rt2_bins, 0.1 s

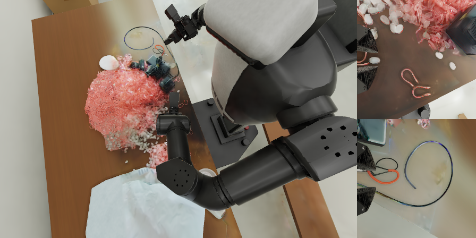R 134 -553 113, 36 -53 -77, -83 -56 0, 25. L 226 -107 20, -16 -39 -91, -93 36 1, 20. Camera 299 184 943, -9 -27 -96, -95 31 0

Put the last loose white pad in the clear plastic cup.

0 128 128 128 128 128 128 182 128 128 126 128 127 127 198
